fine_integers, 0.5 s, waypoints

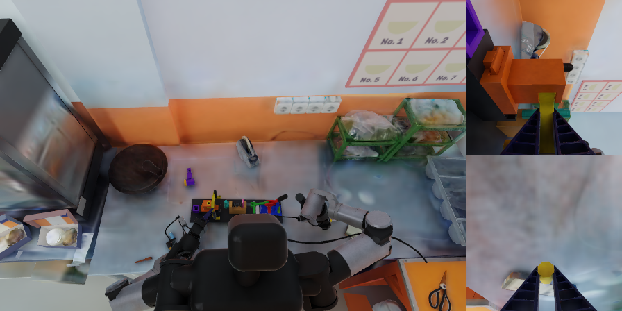R 295 -445 43, 0 -42 -91, 100 -1 0, 17. L 353 122 95, 86 -51 0, 0 0 100, 16. Camera -100 49 1320, 53 -3 -85, -5 -100 1
29468,-44463,4269,19857,19738,-4382,1651,35336,12232,9473,14193,8037,8102,1551

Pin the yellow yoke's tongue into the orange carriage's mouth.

29027,-43570,5102,19861,19742,-4380,0,34756,12662,9498,14200,8046,8097,3051
